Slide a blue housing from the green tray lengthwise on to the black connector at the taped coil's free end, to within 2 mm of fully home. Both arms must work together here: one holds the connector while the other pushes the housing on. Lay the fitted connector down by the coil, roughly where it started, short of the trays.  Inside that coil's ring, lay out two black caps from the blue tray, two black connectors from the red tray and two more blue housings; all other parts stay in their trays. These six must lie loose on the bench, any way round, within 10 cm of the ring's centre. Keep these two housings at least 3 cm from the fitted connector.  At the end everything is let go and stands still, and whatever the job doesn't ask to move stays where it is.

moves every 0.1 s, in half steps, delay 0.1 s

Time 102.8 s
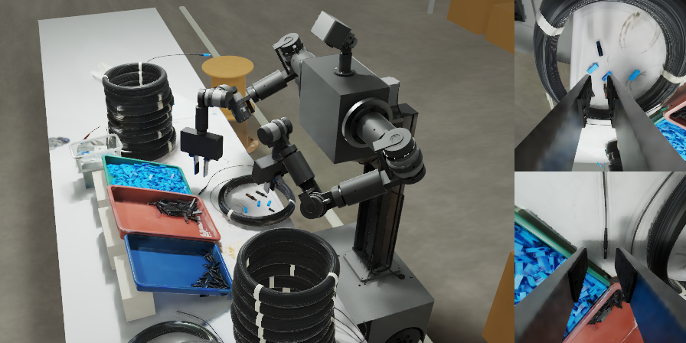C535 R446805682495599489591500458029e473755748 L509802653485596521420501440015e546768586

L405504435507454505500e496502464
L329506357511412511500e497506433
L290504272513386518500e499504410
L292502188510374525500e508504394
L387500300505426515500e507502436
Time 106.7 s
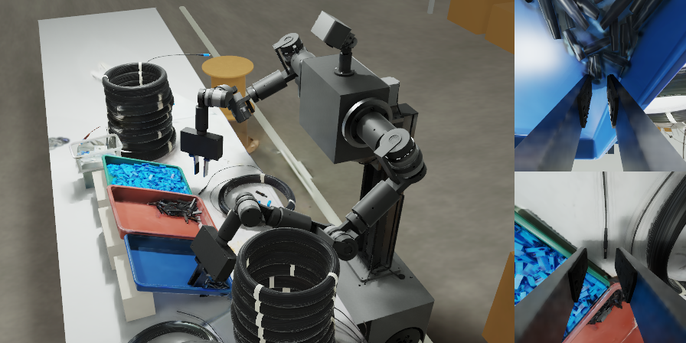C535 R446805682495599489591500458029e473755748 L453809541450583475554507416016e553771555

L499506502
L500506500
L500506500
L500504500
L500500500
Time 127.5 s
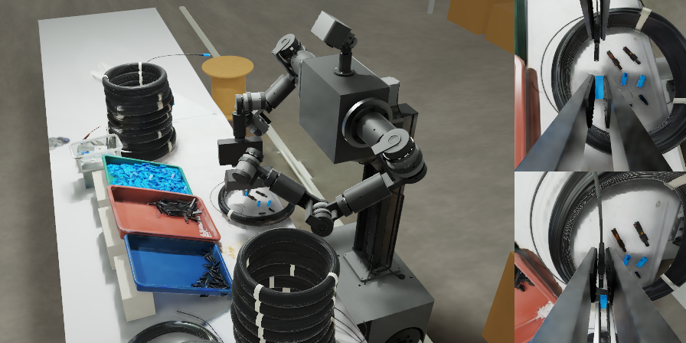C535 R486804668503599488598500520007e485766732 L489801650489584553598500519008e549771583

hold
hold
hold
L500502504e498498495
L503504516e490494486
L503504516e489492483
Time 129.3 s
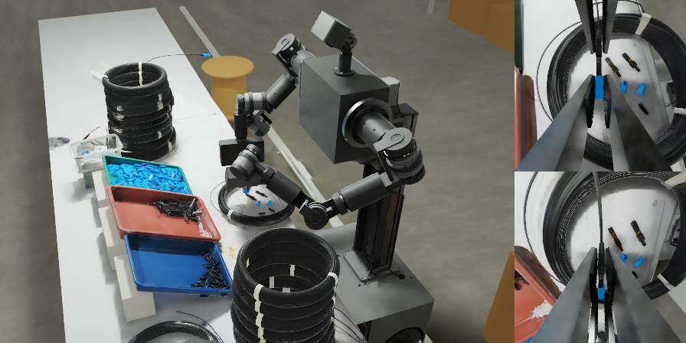C535 R486804668503599488598499520007e486766732 L489802655490584553598500519008e544767577

hold
L500500506e493492497
L498500516e483482489
L496500518e481478487
L497500507e489488494
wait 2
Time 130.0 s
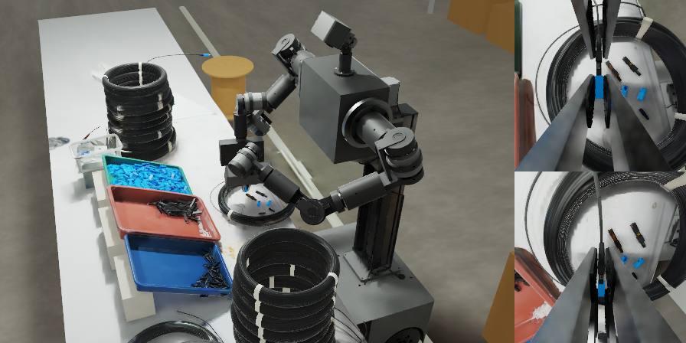C535 R486804668503599489598499519007e486766732 L488802657490584552598500519008e542765576

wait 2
L499500502
L500500506
L500500506
L500500506
L497500507
L497500507e491490497
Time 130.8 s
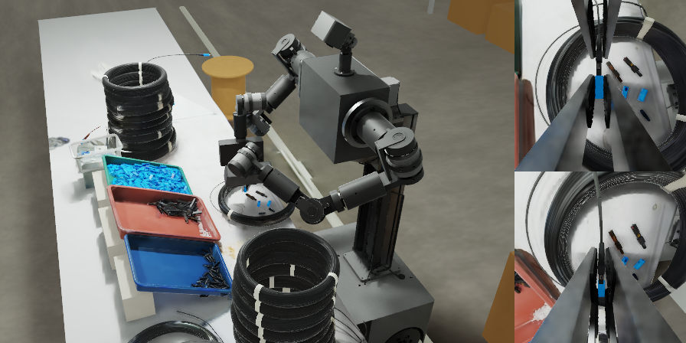C535 R485805669503599490598499519007e486766732 L488803658490585552598500520008e542764576

L499498508e491488497
L499498508
L499500508
L499498508
L500500504
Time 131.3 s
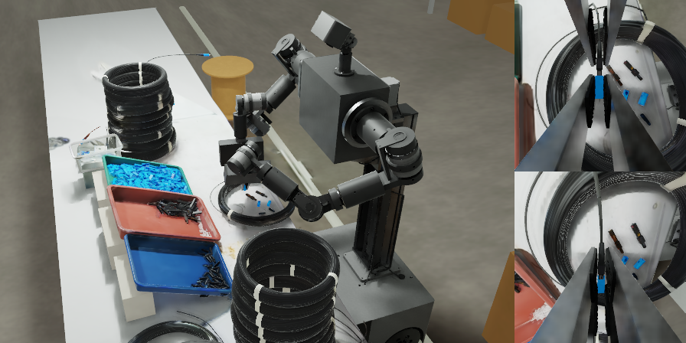C535 R486805668503599489598499519007e486766732 L487803660489585552598500519008e540763576

L500500504
L498500506
L499500504e491488495
L500500504e492488493
L500498504
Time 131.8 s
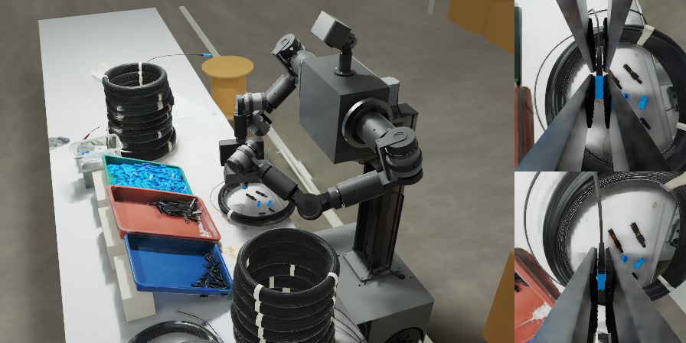C535 R486804668503599489598499519007e486766732 L487803661489584553598500520008e540762577

L499500504
L499500504
L500500506
L500500506
L500500506
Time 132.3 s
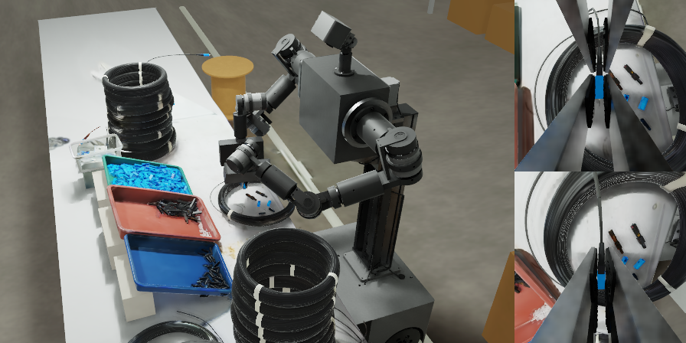C535 R485805669503599489598499519007e486766732 L487803662489585552598500520008e539761577

L500500504
L500500504
L499498504e494492498
Le495492496
hold
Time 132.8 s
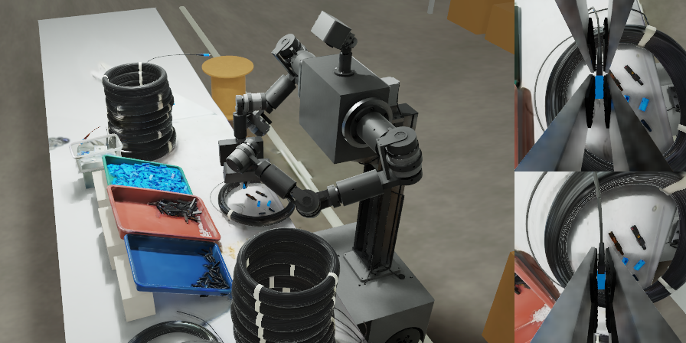C535 R485805669503599490598499519007e486766732 L487803663489585552598500520008e539760577

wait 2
L500500500
L501500496
L501500498500500500517
L500500500500500500517
L500500500501500498506
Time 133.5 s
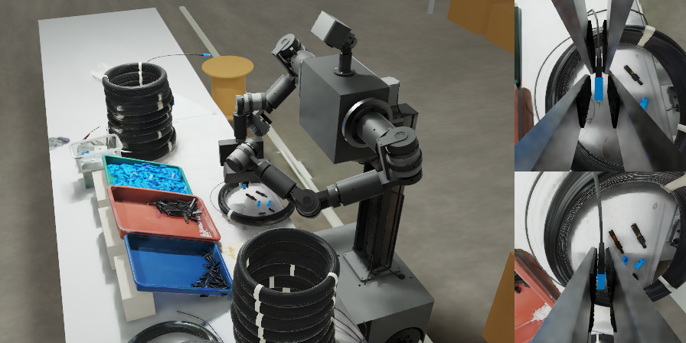C535 R485805669503599489598499519007e486766732 L487803663490585552598500519024e539760576

L500500500
hold
hold
L501482492
L503464482
L505436474500500500528
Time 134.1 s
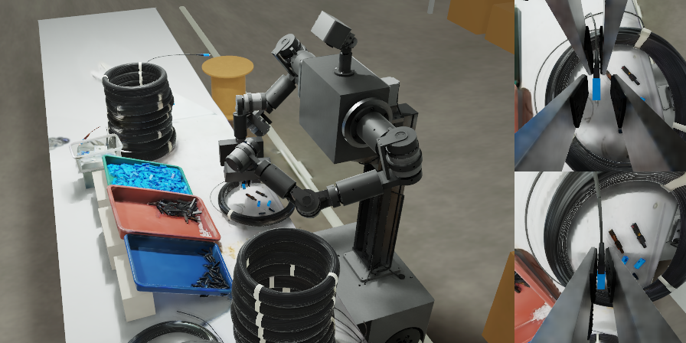C535 R485805669503599489598499519007e486766732 L488797660490585552598499519034e537757574

L506414468500500500528
L505404463499500502524
L506402462499500502517
L501444479500502500505
L500486496
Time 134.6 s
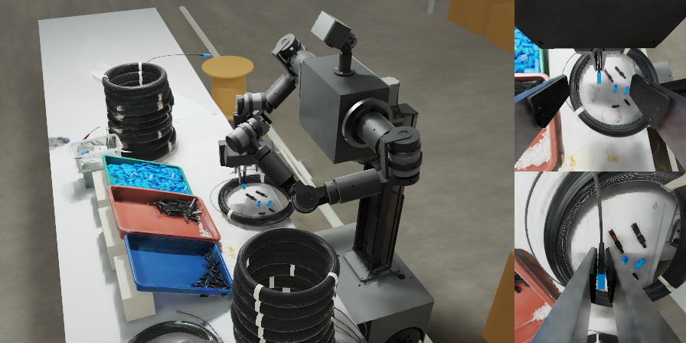C535 R485805669503599489598499519007e486766732 L489777653490584553598500519068e533750570

hold
hold
hold
R454508515502522501493e484494520
R351518549503570499493e454474560
R278514586500602500493e437458588
